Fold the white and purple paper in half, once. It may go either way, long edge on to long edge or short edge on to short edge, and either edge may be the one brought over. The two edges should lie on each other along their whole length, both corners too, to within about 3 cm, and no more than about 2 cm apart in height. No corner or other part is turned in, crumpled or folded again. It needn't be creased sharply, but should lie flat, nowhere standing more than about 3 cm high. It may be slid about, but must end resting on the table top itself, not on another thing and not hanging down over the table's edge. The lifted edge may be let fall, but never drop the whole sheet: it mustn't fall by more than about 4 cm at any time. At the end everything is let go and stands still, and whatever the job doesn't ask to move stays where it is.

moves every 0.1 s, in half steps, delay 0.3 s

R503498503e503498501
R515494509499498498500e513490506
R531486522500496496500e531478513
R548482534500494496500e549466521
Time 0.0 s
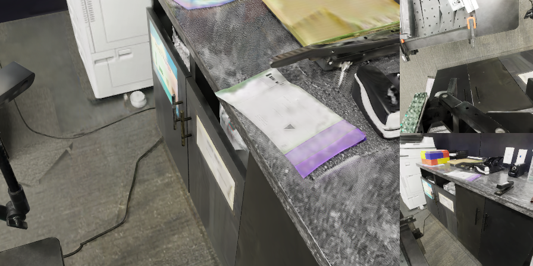C548 R445596309509599507483494598088e339517239

R564478545500494496500e567460527
R578476555501492493500e583456534
R591478565501490491500e593458538
R602482571501490491500e603462542
R616490578503490490500e617468550
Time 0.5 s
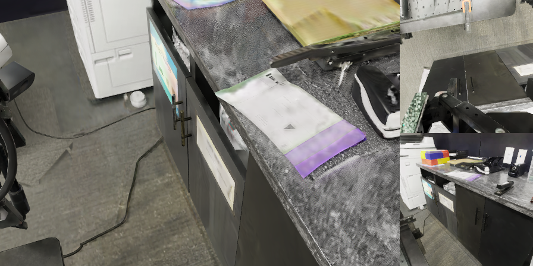C548 R456592317513599508478495597088e349511244

R627498585504490490500e626478555
R629510590504490488500e630490560
R634522592504490488500e634504565
R639536593504490488500e637520568
R640552590504490488500e638534569
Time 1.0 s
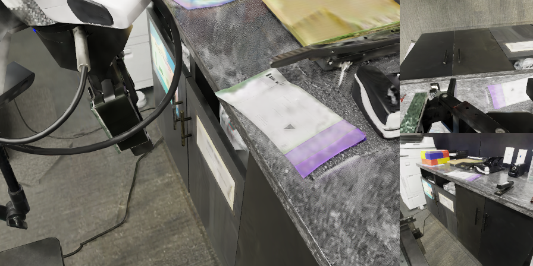C548 R485590337522597513469495595088e378504256

R635564588503490486500e629550569
R628576582505490485500e623562565
R619586575506490487500e613574562
R608596571504490488500e604584559
R596600562501490487500e593592553
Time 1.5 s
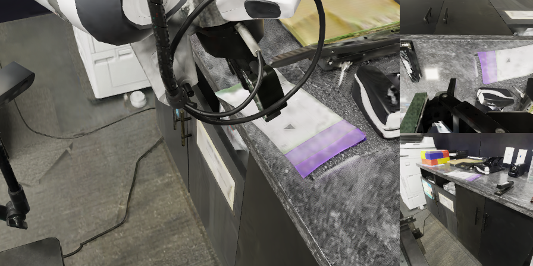C548 R521603361532593519459495591088e412512274

R583602557504492488500e580594548
R569600548504492488500e566592540
R558594537502492488500e553588535
R543584532501494491500e542582528
R534572525501494493500e531572524
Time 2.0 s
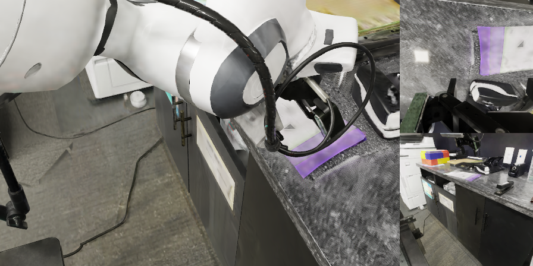C548 R545630377539588525450497587088e437534287

R525558520501494493500e522558517
R516544513500496496500e515544511
R510524509e509526507
R506504504e501508504
R501496502
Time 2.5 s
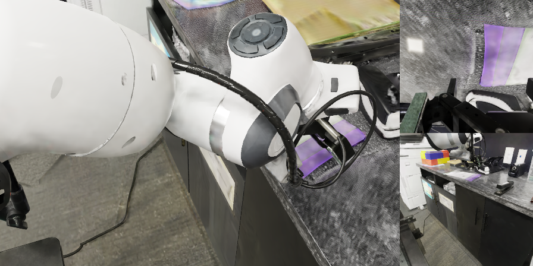C548 R554651383543585529445500583088e446552293

hold
hold
hold
R513522510499500498460
R523542521499498498460
R522538521502498499460
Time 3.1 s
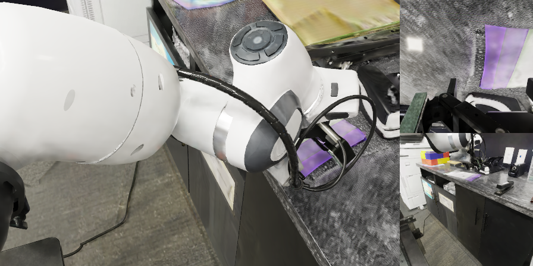C548 R555653384544585529445500583088e448556294

R519530516502500499460
R518518512500500500469
R517526515500500500479
R512522513500500500489
R510514509
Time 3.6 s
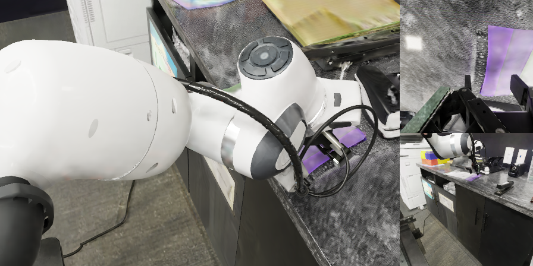C548 R559660387544585529444500583050e449565297

R507510508
R507516508
R507516506
R506512504
R503512503
